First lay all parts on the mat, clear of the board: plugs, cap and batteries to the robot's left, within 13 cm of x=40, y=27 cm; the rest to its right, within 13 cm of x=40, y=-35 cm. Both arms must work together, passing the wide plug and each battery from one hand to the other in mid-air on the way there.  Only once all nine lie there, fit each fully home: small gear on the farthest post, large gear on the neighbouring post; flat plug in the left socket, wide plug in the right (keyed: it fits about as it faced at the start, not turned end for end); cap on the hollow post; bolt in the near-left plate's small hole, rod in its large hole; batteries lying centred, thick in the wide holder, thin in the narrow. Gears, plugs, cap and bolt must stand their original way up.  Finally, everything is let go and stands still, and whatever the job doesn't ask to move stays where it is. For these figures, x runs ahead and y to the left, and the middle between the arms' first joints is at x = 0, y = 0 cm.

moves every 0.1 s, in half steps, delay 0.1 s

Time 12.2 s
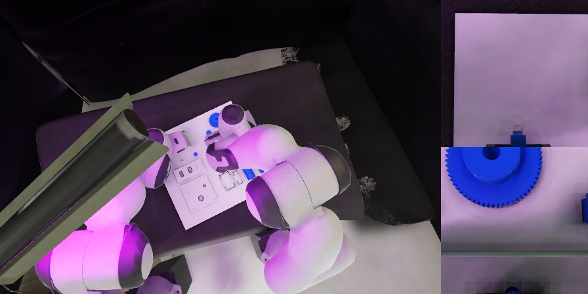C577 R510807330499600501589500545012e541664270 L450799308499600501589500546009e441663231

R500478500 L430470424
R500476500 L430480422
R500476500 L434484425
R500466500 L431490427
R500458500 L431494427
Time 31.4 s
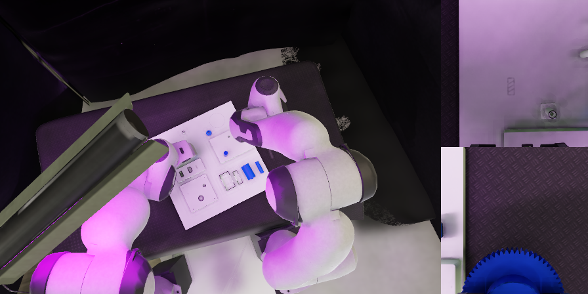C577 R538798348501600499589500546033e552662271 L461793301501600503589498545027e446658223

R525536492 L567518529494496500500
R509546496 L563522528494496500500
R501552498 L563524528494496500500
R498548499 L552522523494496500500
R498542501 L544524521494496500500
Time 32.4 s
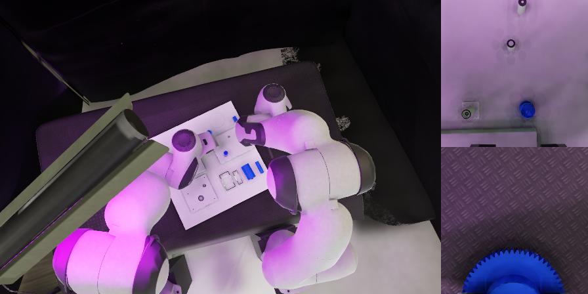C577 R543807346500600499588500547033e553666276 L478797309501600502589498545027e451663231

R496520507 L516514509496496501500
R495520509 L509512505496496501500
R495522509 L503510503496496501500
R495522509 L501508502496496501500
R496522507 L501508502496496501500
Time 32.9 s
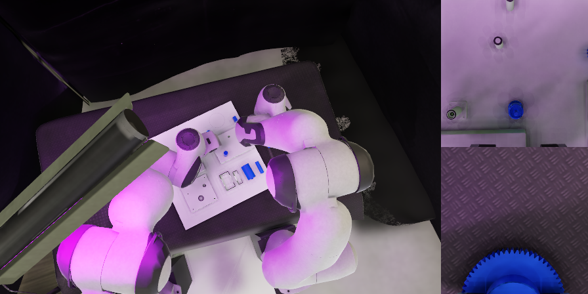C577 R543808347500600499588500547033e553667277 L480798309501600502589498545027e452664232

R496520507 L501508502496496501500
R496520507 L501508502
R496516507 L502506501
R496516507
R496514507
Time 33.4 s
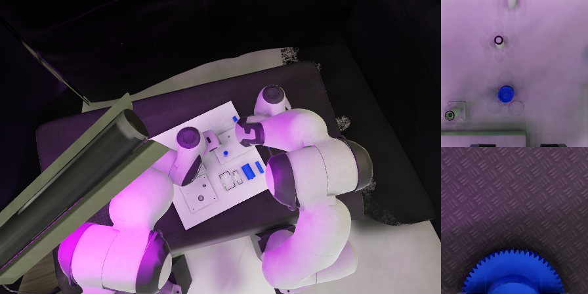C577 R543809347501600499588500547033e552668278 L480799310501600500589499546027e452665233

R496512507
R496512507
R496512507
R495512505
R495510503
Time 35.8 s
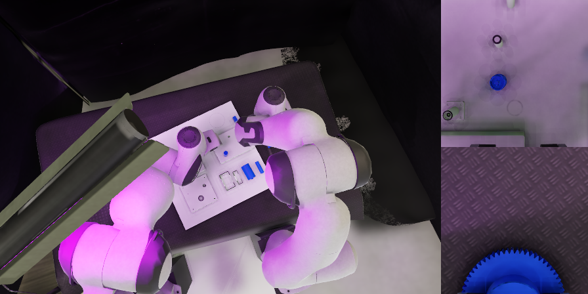C577 R542810348499600501589501546033e552669279 L480799310501600500589499547027e451665234

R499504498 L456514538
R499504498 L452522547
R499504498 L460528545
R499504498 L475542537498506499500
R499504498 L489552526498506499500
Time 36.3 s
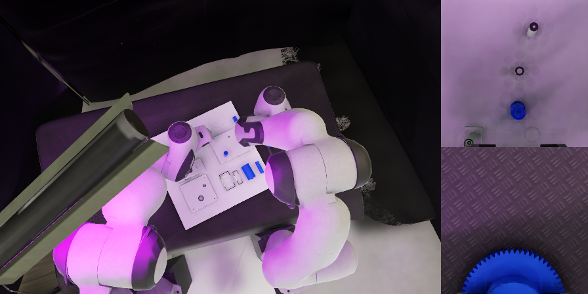C577 R542810348499600501589501546033e552669279 L472799314501600501587499549027e449667235

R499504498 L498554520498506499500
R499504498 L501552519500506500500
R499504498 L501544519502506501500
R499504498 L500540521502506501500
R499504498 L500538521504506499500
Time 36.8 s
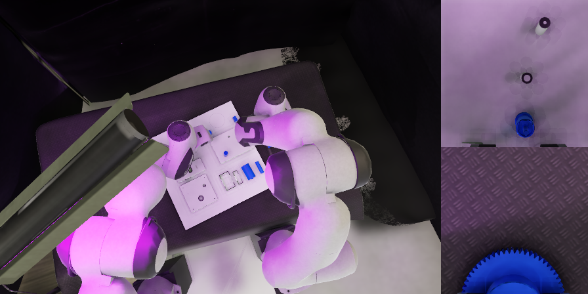C577 R542810348499600501589501546033e552669279 L472805314500600498587501548027e448670239

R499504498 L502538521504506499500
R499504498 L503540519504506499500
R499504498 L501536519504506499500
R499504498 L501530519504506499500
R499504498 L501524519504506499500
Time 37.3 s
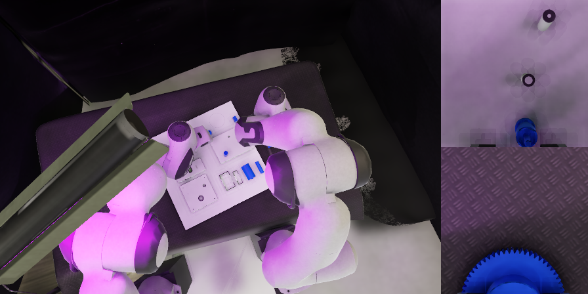C577 R542810348499600501589501546033e552669279 L472808314501600498588501548027e448671241

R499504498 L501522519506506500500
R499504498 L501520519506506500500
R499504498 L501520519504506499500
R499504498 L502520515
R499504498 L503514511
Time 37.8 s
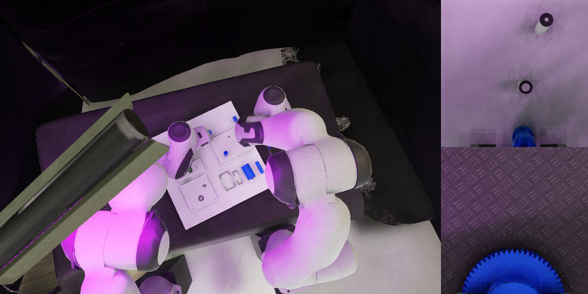C577 R542810348499600501589501546033e552669279 L472809316501600499588500547027e449673242

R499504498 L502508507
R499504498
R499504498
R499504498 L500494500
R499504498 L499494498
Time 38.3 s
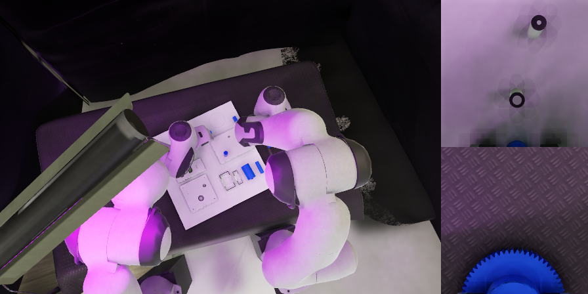C577 R542810348499600501589501546033e552669279 L472811317501600500589499545027e449674243

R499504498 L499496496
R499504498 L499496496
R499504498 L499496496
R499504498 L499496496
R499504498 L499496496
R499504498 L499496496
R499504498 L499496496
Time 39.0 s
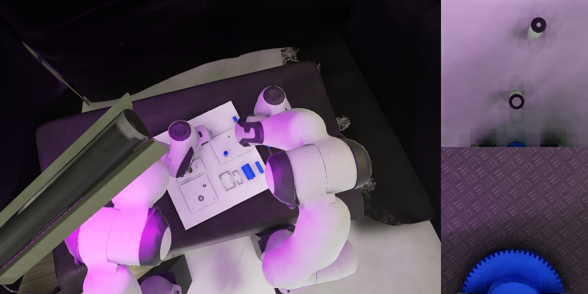C577 R542810348499600501589501546033e552669279 L472811317501600500589499546027e449674243

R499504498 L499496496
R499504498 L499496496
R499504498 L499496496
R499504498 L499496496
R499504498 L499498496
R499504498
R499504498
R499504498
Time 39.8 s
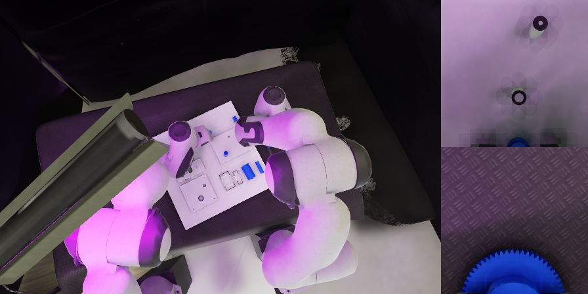C577 R542810348499600501589501546033e552669279 L472810317501600500589499546027e449674243

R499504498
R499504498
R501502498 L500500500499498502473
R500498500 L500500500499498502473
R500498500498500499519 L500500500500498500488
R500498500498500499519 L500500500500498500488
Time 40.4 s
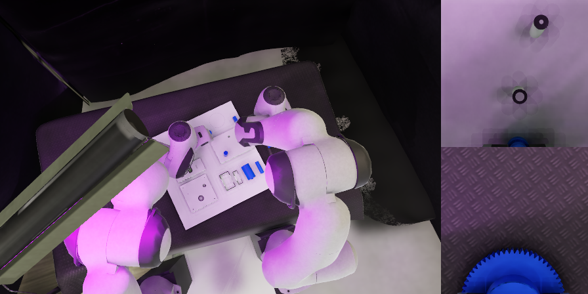C577 R542810348499600501589501546033e552669279 L472810317501600500589499546012e449674243

R501498498498500499519 L500500500499498502488
hold
R502492501
R502492499
R501492498
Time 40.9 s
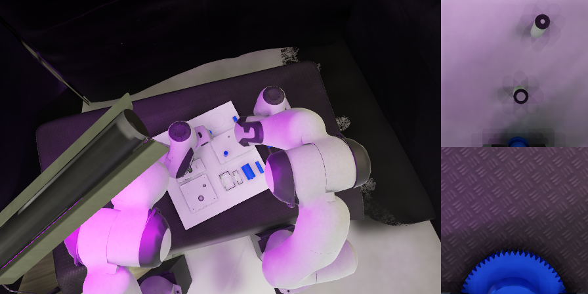C577 R542811348499600501589501546051e552669280 L472810317501600499589500546012e450674243

R501494498
R501492496
R501492496
R501490496 L499480502
R501488496 L499460502
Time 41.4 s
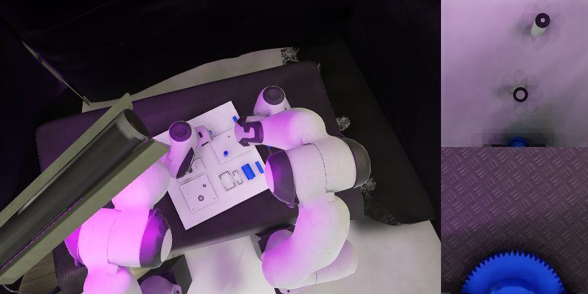C577 R542811348499600501589501546051e552669279 L472810316500600499588500547012e450673241

R501468498 L485434496
R501448498 L472418488
R495432495 L447430475
R488424490 L426450461
R483422485 L414470451499504496490
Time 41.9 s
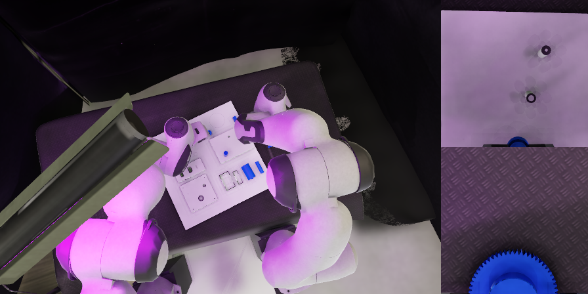C577 R541804349498600500589501546051e553666275 L466798316498600500587502548012e448667236

R458438472 L409486447499506496490
R436454461 L410494450500506494490
R419466455 L413498453502506494490
R434480461 L439500466504506495490
R432488460 L438500468505506495490
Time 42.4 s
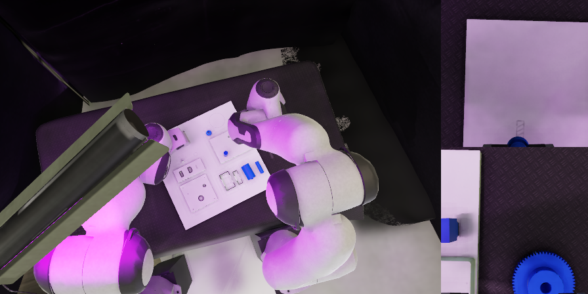C577 R531795346498600500588502548051e551661269 L448797308498600497587503549012e442662230

R432492462501504496500 L436500468505508495490
R422494459501506496500 L423500464505506495490
R439494466501504496500 L437500472505506495490
R435496465501504496480 L431500470505506495490
R433496465501504496480 L430502470505506495490
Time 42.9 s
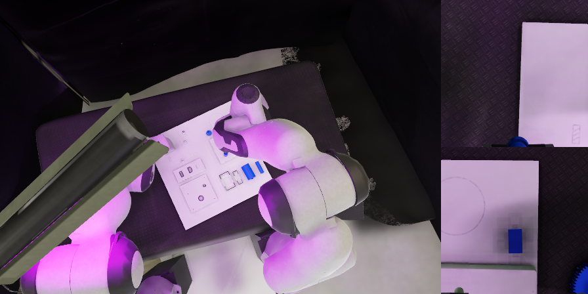C577 R517795341497600500588502547038e546660266 L436797303499600497587502549012e438660226

R423496464501504496493 L420504465507506498490
R440496471502502494509 L437504472507506498490
R435500472 L437516472507506498490
R433504473 L441524473505506497490
R432508477 L441530475505506497490
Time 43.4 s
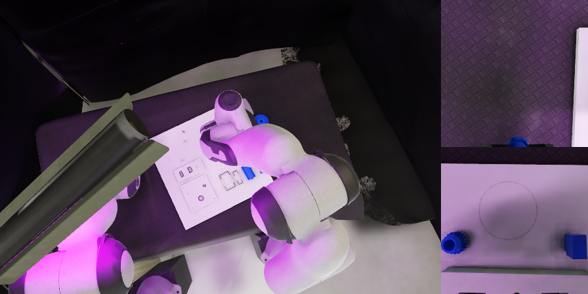C577 R504795335498600500588502547032e542660265 L423798297500600497587502549012e434660225

R433514479 L455544483505506497490
R440518483 L471554492505506497490
R451522488 L486560498505506497490
R463524492 L495558503505508497490
R478520498 L496552507505508497490
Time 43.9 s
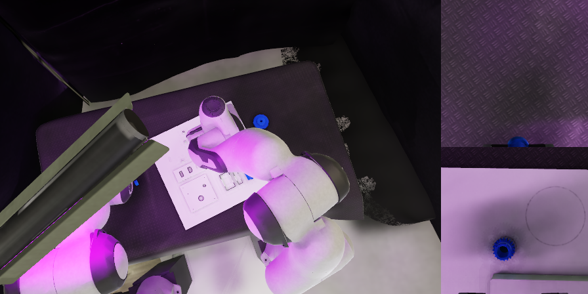C577 R493796331498600500588502547032e539661264 L418803293500600497587501549012e431661226

R487516501 L495546509504508499490
R493512504 L493540510504508499490
R495510505 L492538512504508499490
R497508503 L494534515506508500490
R497508503 L496532515506508500490
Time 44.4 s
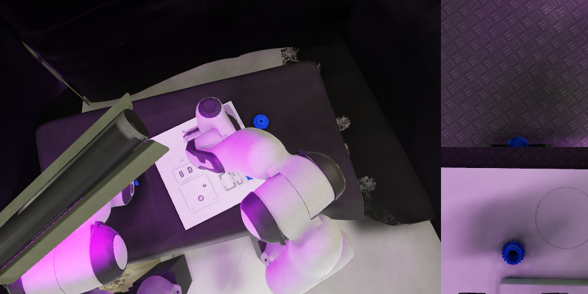C577 R492797331498600500588501547032e537662265 L418808292501600497587501549012e430664230

R498508501 L496530515504508499490
R498506501 L496528515504508499490
R498504501 L494526515504508501490
L494524515504508501490
L496522513504508501490
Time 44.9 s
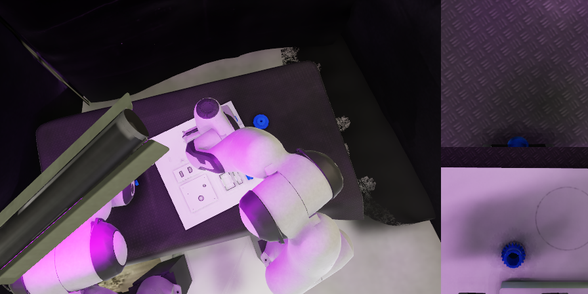C577 R492798331500600500589500546032e537663265 L417810293501600497587501549012e429665231

L496522513506508500490
L496520513506508500490
L496520513504508499490
L495518509502506499490
L496514507
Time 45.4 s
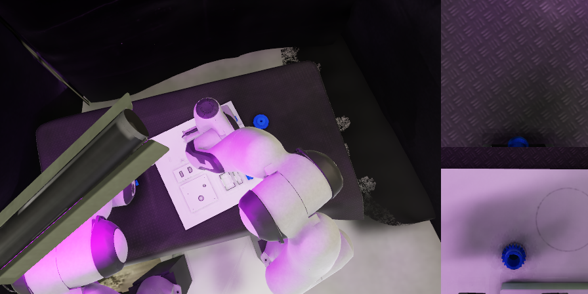C577 R492798332500600501589500546032e537663266 L418811294501600499588500547012e429666232

L495506505
L498504501
L500504500
L502504499
L502504499
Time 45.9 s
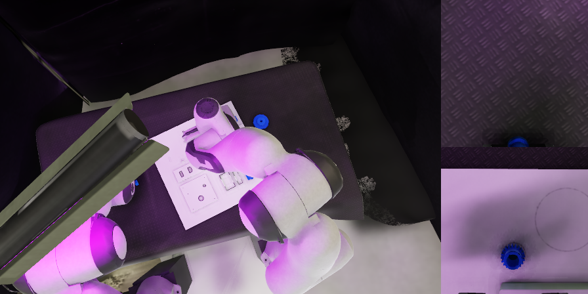C577 R492798332500600501589500546032e536663266 L417812295501600500589500546012e428667233

L502504499
R496514507 L502502499
R491530518 L502498499
R488548520 L502498499500500500516
R488564521 L502498499500500500516
R489566518 L502498499500500500516
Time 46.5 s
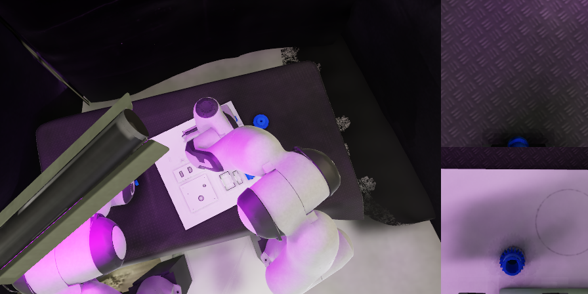C577 R491801333501600500589500546032e535665268 L417812295501600500589499546029e428667233

R492564514 L502496499
R492544512 L502490501
R493526510 L501486502
R493512510 L502472501
R493506509 L502460499
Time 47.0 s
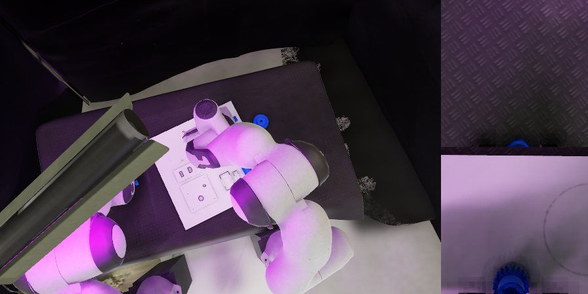C577 R491809334501600499589499546032e532670272 L416812295501600500589499546027e428667233

R494504507 L503444497
R494504507 L502436494
R496506505 L503434488
R497506503 L505446483
R499504502 L506452479
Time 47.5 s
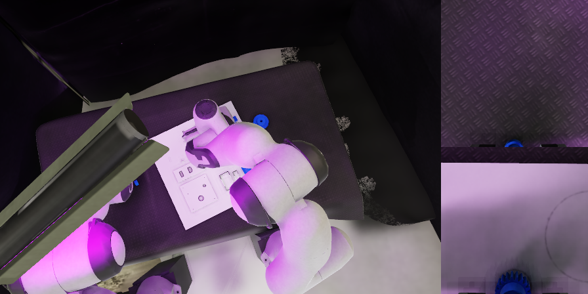C577 R490809334500600501589500546032e532670273 L416806297500600502589499546027e428664230

L508458477
L508462477
L508462477
L508462477
L510462478
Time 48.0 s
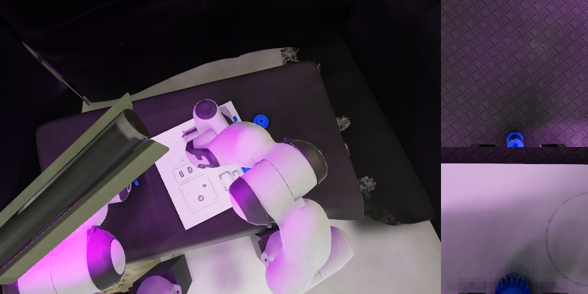C577 R490809335500600501589500546032e532670273 L415802297500600502589500545027e429662227

L510464478
L510470478
L510476478
L510480478
L510482480
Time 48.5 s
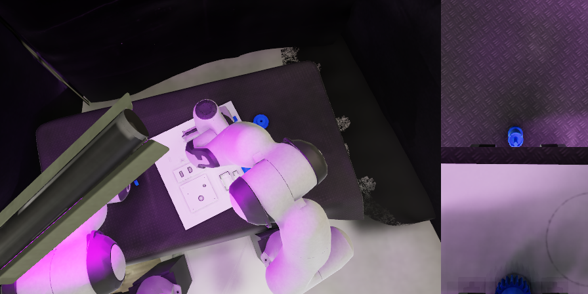C577 R490809335500600501589500546032e532670273 L416799297500600501589500545027e430660224

L507484483
L505486489
L502492492
hold
hold
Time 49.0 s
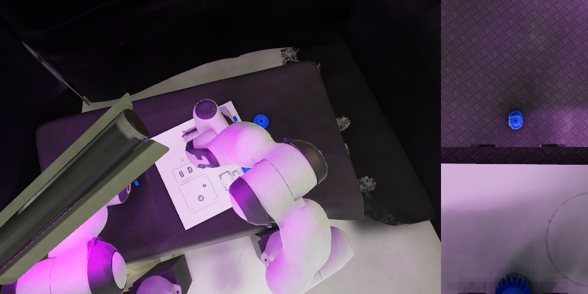C577 R490809335500600501589500546032e532670273 L417797294501600500589499546027e431658222

L499504502
L499504504
L499504504
L499504504
L499504504
L499504504
L499504504
L499504504
L499504504
L499504504
L499504504
L499504504
L499502504
L499502504
hold
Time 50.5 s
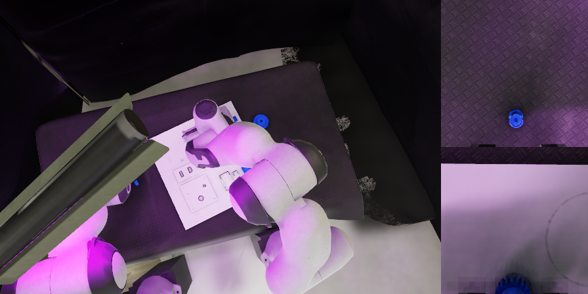C577 R490809335500600501589500546032e532670273 L417797294501600499589499546027e431658222

hold
hold
hold
R501500498500500500468
R501500498500500500468
R501500498500500500485
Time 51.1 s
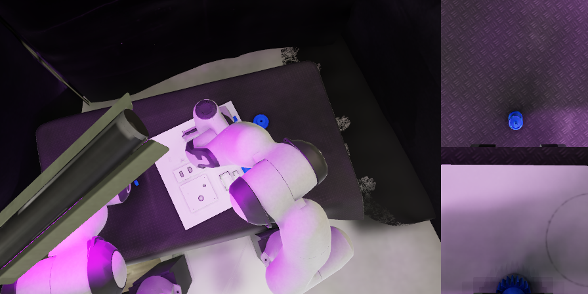C577 R490809335500600501589500546015e532670272 L417797295501600500589499546027e431659222

R501500498500500500486
R501500498500500500486
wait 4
R499480502
R499462502
R513438499
R528420495
R557430491
R580446489
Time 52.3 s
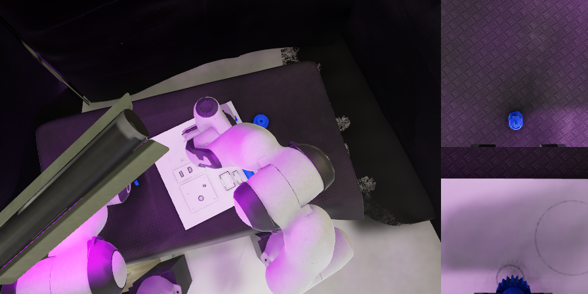C577 R492800335499600502589499545015e536666269 L417797295501600500589499546027e431659222

R593464487
R600482484496496501490
R601490487496496501490
R599494488498496501490
R596496490
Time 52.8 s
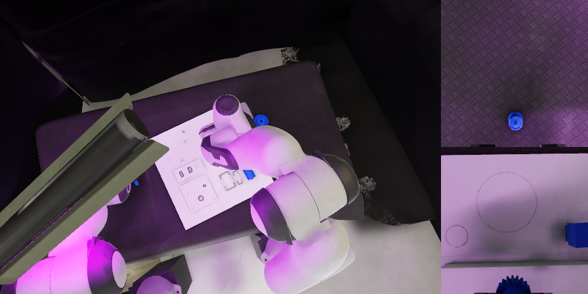C577 R511796334501600501590499544015e544659264 L417797295501600500589499546027e431659222

R594496491499494504490
R594498491501494504490
R593500493501496504490
R595502493501496504490
R593504495501496504490
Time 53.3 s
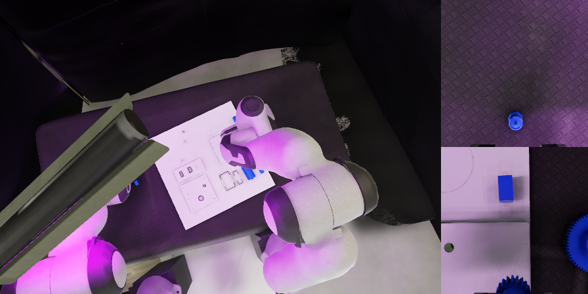C577 R529796332502600500590499544015e550657262 L417797295501600500589499546027e431659222

R588518496503496505490
R580528497503496505490
R565532497503496505490
R539544501501496504490
R519552505
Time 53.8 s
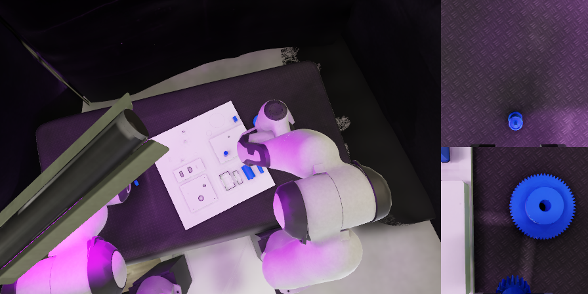C577 R544799330501600500590499544015e555657263 L417797295501600500589499546027e431659222

R506556508
R501552511
R499548512
R498542514
R497538518
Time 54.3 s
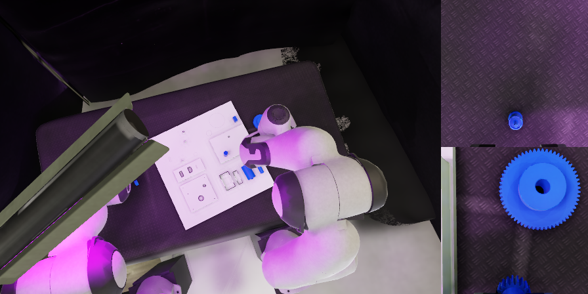C577 R546805329501600500589499545015e554660268 L417797295501600500589499546027e431659222

R497534518
R497532520
R497530518
R497528518
R497526518
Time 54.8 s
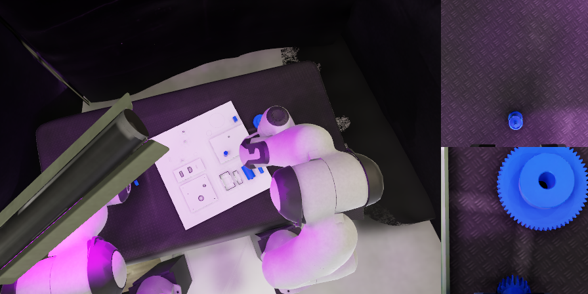C577 R546808329501600500589499545015e554661270 L417797295501600500589499546027e431659222

R497524518
R497524518
R497522518
R497520518
R497518518
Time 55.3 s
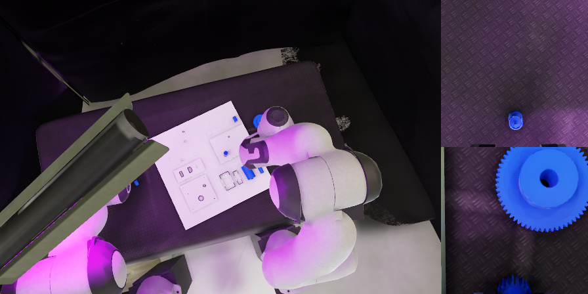C577 R546809329501600500589499545015e554662272 L417797295501600500589499546027e431659222

R497516518
R498516514
R497512510
R498508506
R498506501
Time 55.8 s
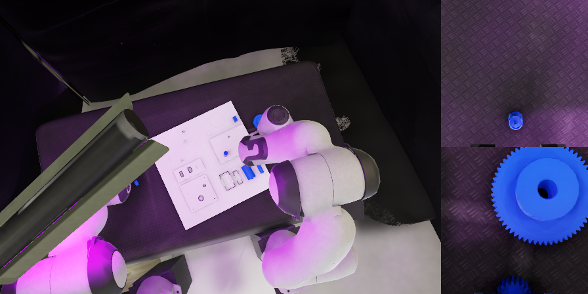C577 R545810331499600501589500546015e554664273 L417797295501600500589499546027e431659222

R498506499
R498506499
R498506499
R500502500
R500498500
R501498498500500500517
R501498498500500500517
R501498498500500500516
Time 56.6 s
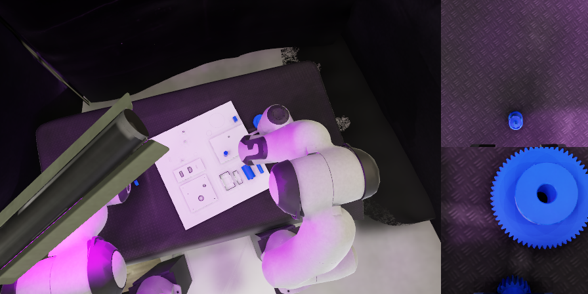C577 R545810332499600501589500546032e554664273 L417797295501600500589499546027e431659222

hold
R499496498
R499494498
R499494498
R501496498
R501494498
R501494498
R501492498
R501490498
R501470498
R501450498
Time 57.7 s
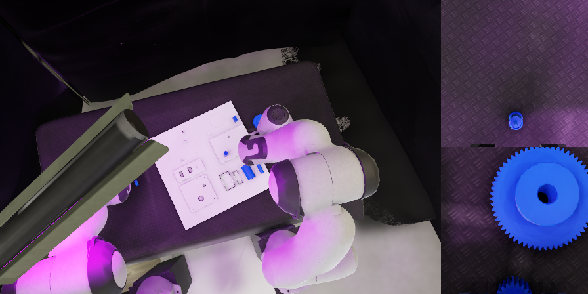C577 R545810332499600501589500546030e554663272 L417797295501600500589499546027e431659222

R497422497493500496500
R491400493485500494500
R469408506477498487500
R448424523470498481500
R441448531469498479500
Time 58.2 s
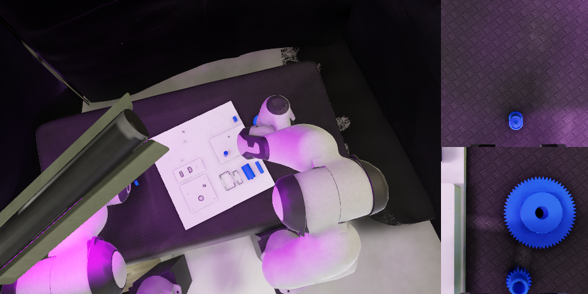C577 R541797334501600493588502548030e554659266 L417797295501600500589499546027e431659222

R435476540467500476500
R437496547466500474500
R442512550466500472500
R443522555466500472500
R446526553468500472500
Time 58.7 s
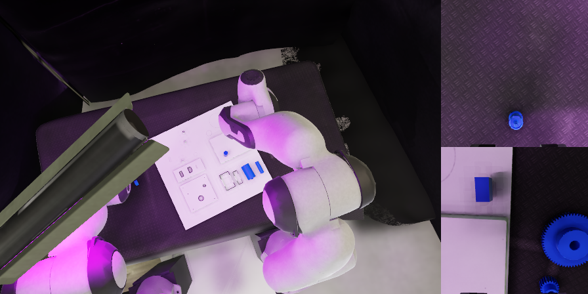C577 R528792340510596474587504549030e548662269 L417797295501600500589499546027e431659222

R453524549472500474500
R460522545476500475500
R478516533485500479500
R486512529487500480500
R489508524489502480500
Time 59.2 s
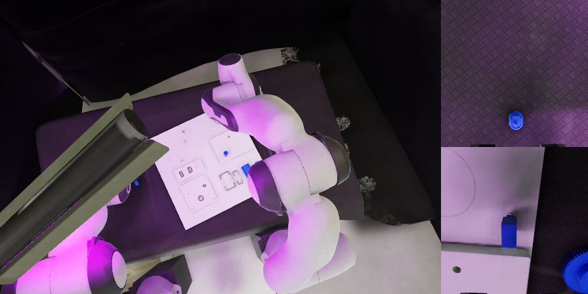C577 R519795346517591462586505550030e542671278 L417797295501600500589499546027e431659222

R490504520489502480500
R490504520491500481500
R491504518491500481500
R491506518491500481500
R491506516491500481500
